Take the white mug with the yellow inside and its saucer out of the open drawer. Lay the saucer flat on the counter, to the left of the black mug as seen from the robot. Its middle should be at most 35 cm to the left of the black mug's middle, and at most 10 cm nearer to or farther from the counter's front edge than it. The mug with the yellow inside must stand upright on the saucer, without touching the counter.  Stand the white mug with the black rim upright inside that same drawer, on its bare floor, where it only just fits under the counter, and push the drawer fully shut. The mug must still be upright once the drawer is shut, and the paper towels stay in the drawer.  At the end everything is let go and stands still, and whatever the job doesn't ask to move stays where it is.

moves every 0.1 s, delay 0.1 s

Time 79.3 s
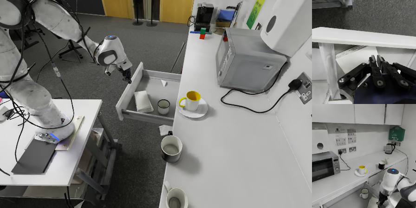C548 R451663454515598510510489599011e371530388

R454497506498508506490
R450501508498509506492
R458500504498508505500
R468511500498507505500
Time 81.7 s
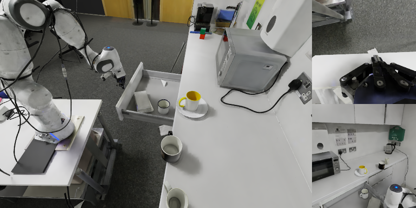C548 R436684460508599507522492597001e375537401

R497496499
R497496498
R496497498
R496499497
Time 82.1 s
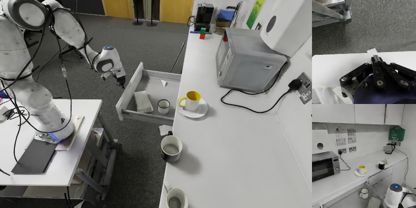C548 R436683461508599507522491597001e375536401

R497500497
R497500497
R498501498
R499500498
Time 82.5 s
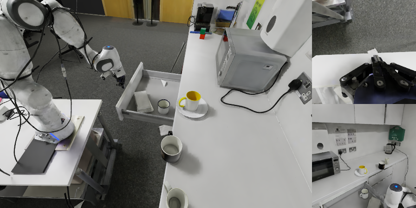C548 R435683460508599507522492597001e375536401

hold
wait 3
R506500499
R512500497
R523500495
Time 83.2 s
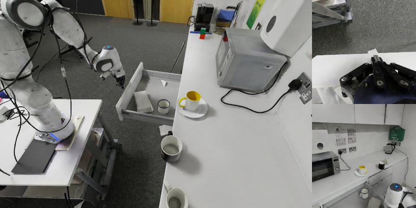C548 R435683460507600507522492597001e375536400

R532500494
R542501495500500497499
R549502496501500495499
R543505498500500495499
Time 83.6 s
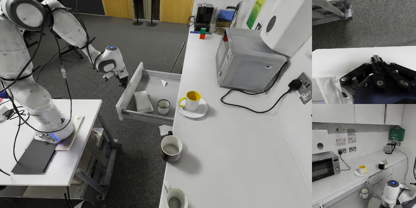C548 R442682456508599507522491597001e377536399

R552506496501500493499
R560506495501500492499
R567506493502500490499
R559506495502500491499
